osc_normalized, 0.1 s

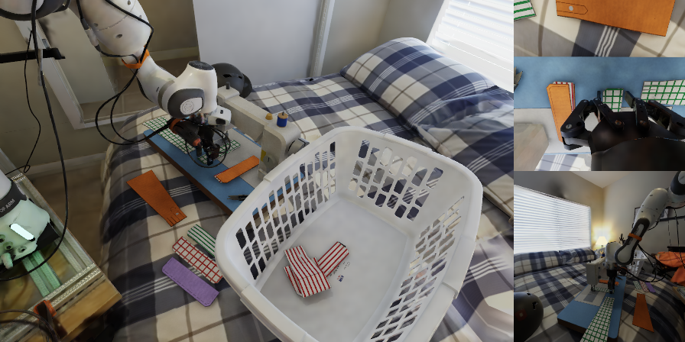R 534 -102 76, -6 6 -100, 6 100 6, 56. Camera 91 -713 732, 55 45 -70, 65 -76 2

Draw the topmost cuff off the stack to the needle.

[0.002, 0.001, -0.002, 0.004, 0.002, 0.001, -0.57]
